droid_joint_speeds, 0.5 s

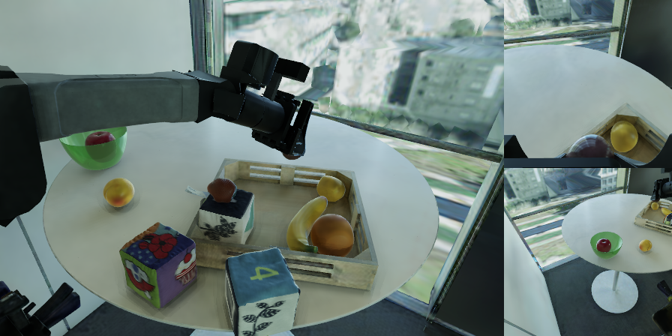R joints -13 147 140 -19 0 0, 673 -158 124, 87 -21 -44, -23 -97 0, 51. Camera 156 -405 402, 72 47 -50, 56 -83 3

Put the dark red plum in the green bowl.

[0.16, -0.28, -0.28, -0.17, -0.05, -0.03, 0.50]
